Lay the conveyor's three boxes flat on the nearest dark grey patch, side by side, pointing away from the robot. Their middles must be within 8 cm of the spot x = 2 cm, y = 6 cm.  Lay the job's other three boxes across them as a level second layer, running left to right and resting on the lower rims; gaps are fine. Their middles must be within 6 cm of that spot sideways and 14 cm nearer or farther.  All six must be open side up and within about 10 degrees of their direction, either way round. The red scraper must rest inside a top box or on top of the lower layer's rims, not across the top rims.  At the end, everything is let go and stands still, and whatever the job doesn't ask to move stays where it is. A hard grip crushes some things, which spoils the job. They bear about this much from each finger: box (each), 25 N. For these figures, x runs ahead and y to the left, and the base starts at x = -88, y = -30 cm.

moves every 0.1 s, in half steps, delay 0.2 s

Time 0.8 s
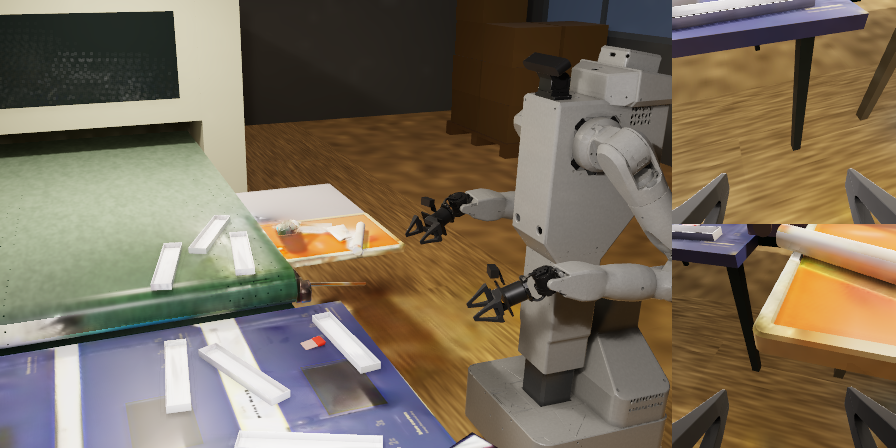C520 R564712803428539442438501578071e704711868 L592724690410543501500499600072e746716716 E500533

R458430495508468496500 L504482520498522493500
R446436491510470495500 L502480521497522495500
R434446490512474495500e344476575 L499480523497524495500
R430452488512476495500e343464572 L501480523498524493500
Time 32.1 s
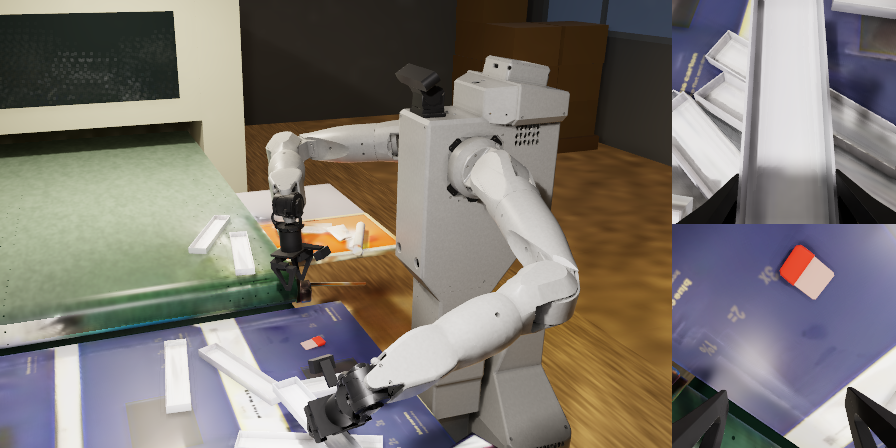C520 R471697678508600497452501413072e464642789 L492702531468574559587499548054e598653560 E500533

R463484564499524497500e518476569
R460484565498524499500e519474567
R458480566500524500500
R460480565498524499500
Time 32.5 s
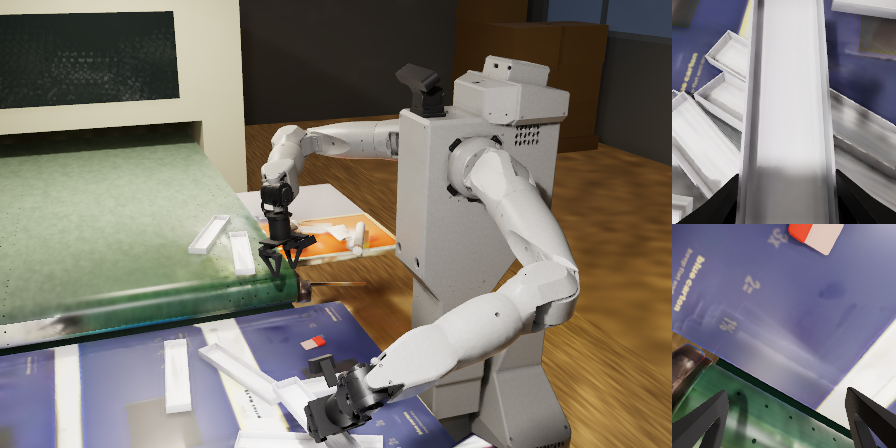C520 R464694690508600495438501422072e467639802 L492702531468574559587499548054e598653560 E500533

R460486565498524499500
R462488568499524497500
R462488566499524497500
R461488563498524499500
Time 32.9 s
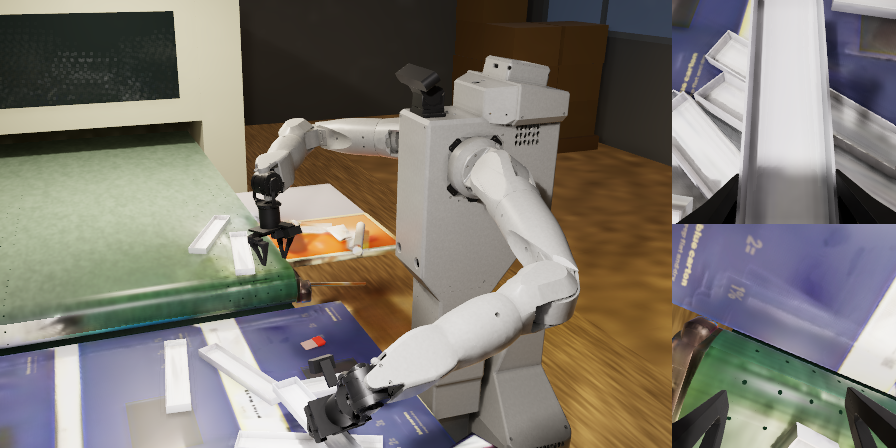C520 R456691702508599492426501432072e472637813 L492702531468574559587499548054e598653560 E500533

R460488565498526499500
R460488565499526497500
R458490566499526497500
R458492566498526499500
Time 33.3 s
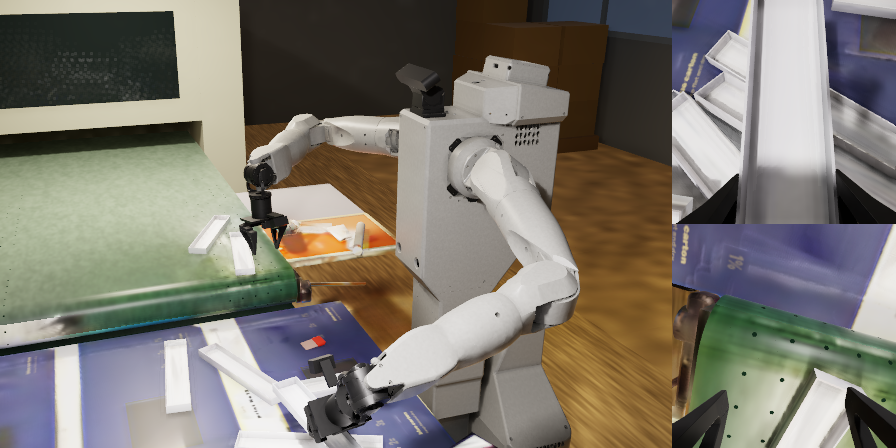C520 R449688714508599490417501445072e478635824 L492702531468574559587499548054e598653560 E500533

R462492566498524499500e532484546
R462492566498524499500e532484544
R458488566498524499500
R457482562497524501500
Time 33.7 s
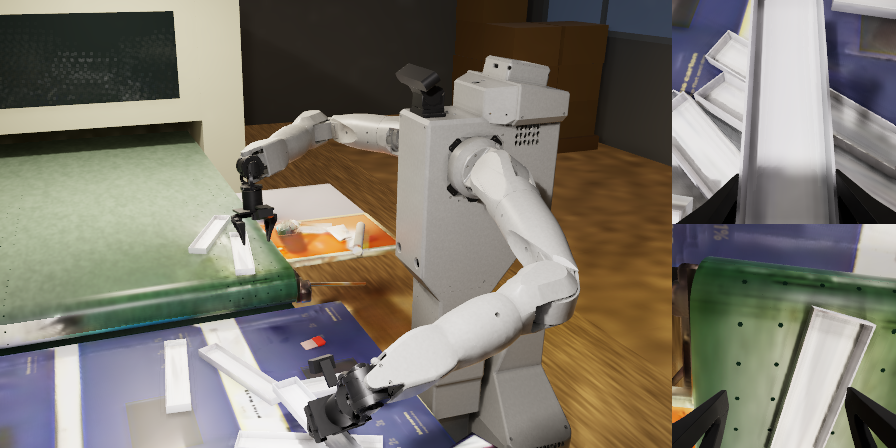C520 R442688727507599488409502459072e484634832 L492702531468574559587499548054e598653560 E500533

R474490542498516499500
R481496534498514499500
R480500531498514499500
R479500533500514500500
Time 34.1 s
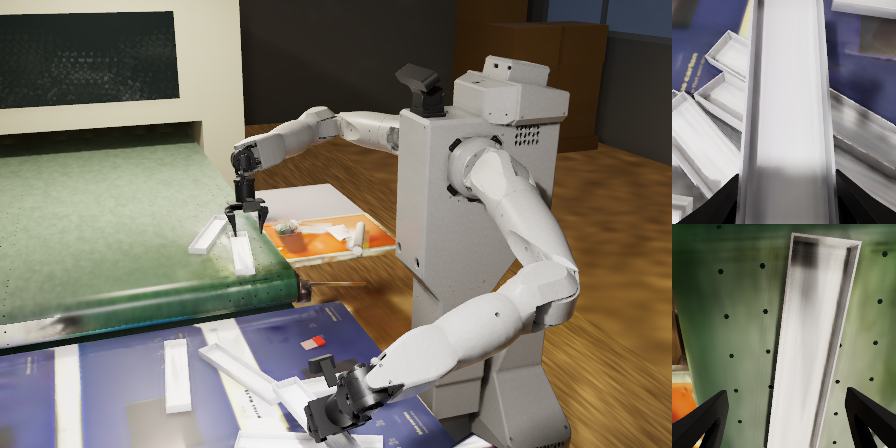C520 R436686736506599485404501471072e488632838 L491702531468574559587499548054e598653560 E500533

R481500532500510500500
R489508522500508500500
R494514513
R497516510
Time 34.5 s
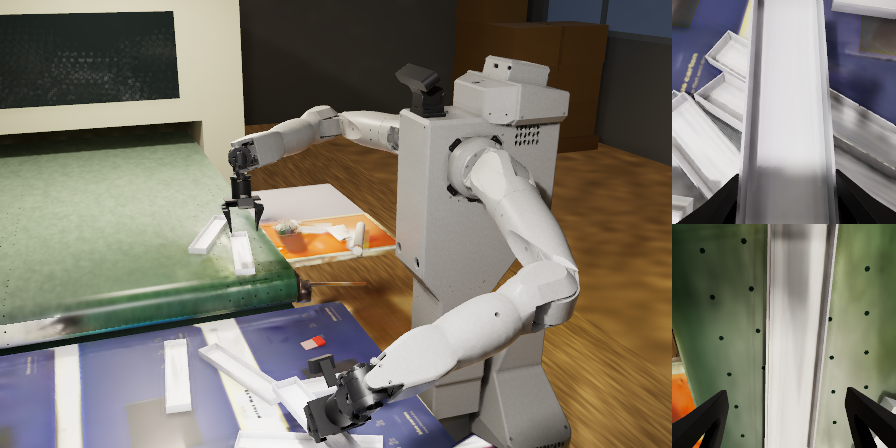C520 R432685741504599485403500477072e490632840 L491702531468574559587499548054e598653560 E500533

R497514510498504499500
R495514509
R497516510
R498512508501502498500
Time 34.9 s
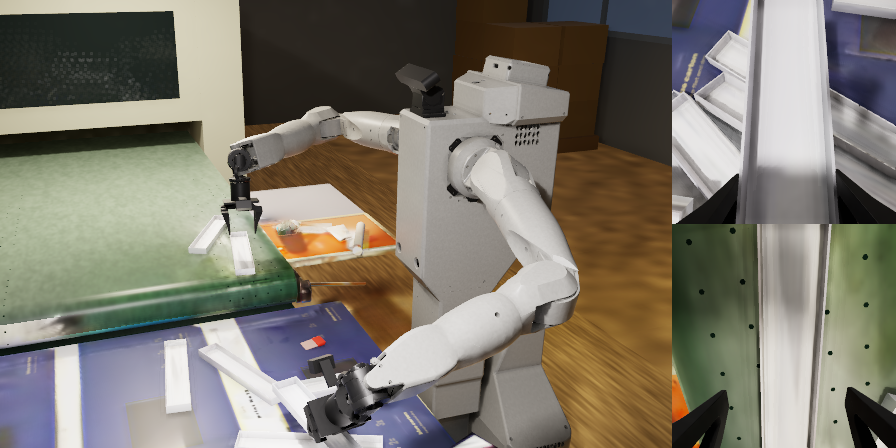C520 R431688742503599484402500480072e491633840 L491702531468574559587499548054e598653560 E500533

R499506504
hold
hold
hold
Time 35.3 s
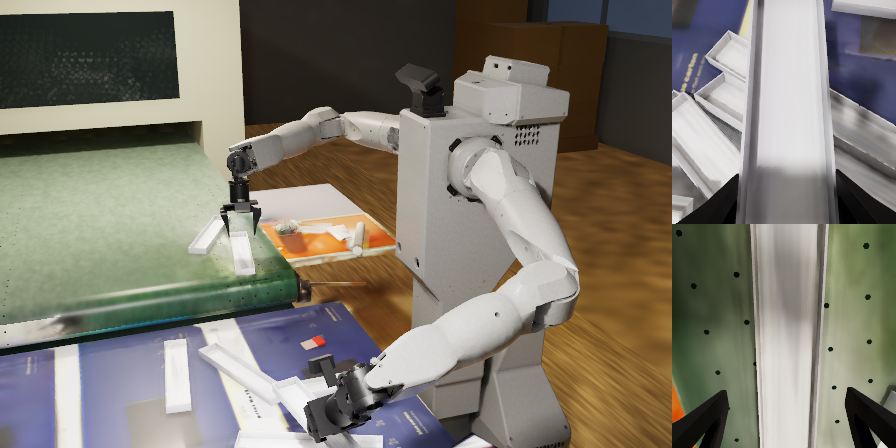C520 R430689743503599484402500480072e492634841 L491702531468574559587499548054e598653560 E500533

hold
R500518500
R500534500
R500546500
R504552501
R503546499
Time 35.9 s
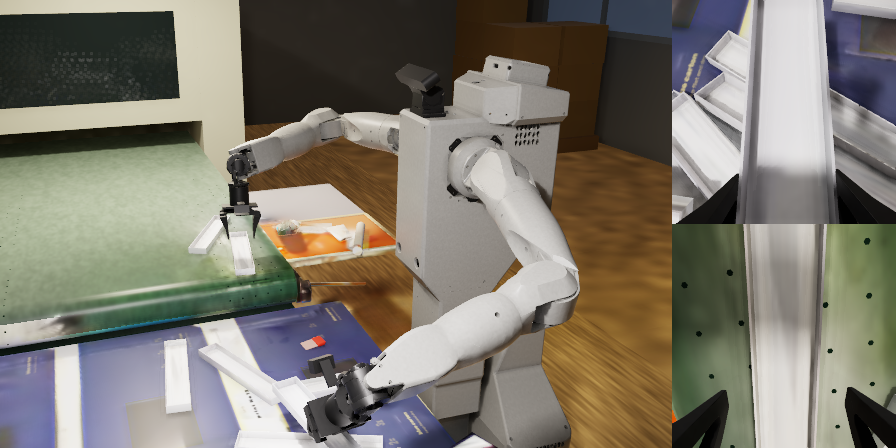C520 R430694744503599484402500481072e492635841 L491702531468574559587499548054e598653560 E500533

R503540499
R501530498
R501524498
R501518498
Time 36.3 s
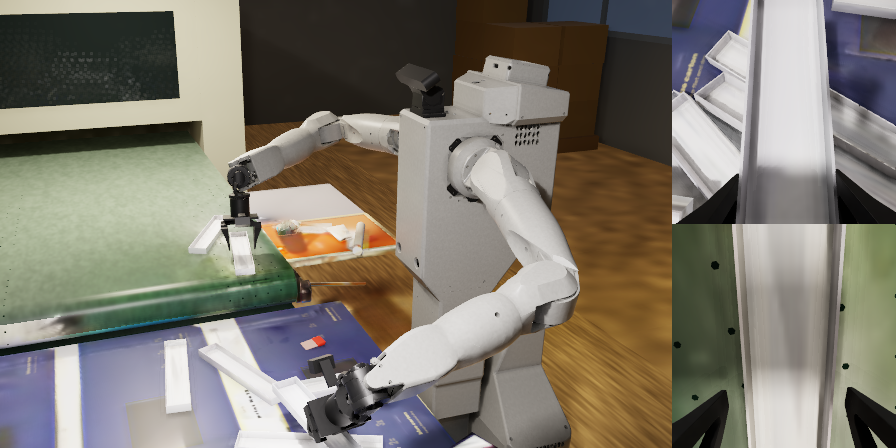C520 R430702744504599484402500481072e492637840 L491702531468574559587499548054e598653560 E500533

R501512498
R501506498500500500479
R501502498499500502479
R501502498499500502489
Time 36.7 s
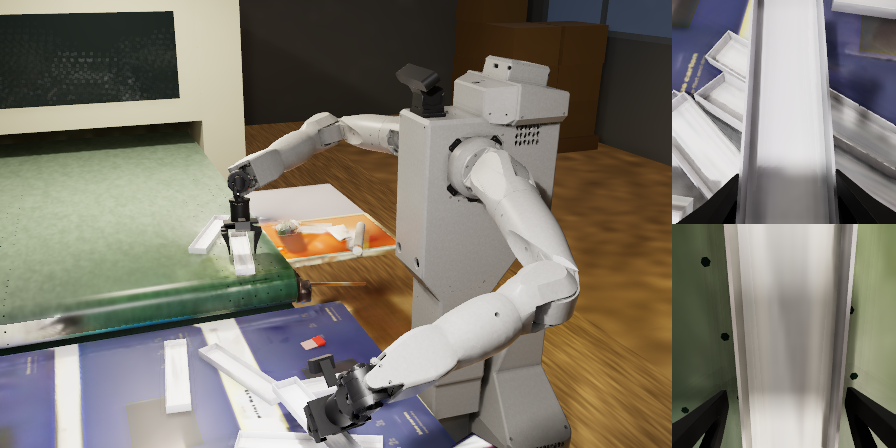C520 R430704744504599484402501481062e492638840 L491702531468574559587499548054e598653560 E500533

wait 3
R500488500500500500507
R500476500
R500462500
R501454498
